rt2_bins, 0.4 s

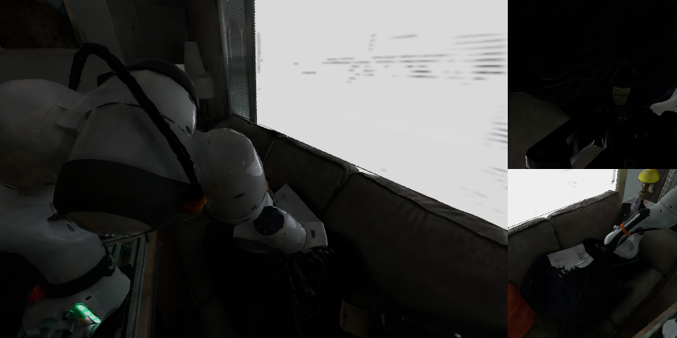R 631 -57 386, 59 17 -79, -29 96 -1, 18. Camera 282 -447 969, 29 84 -46, 94 -34 -2

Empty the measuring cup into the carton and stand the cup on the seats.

0 121 114 137 144 153 90 255
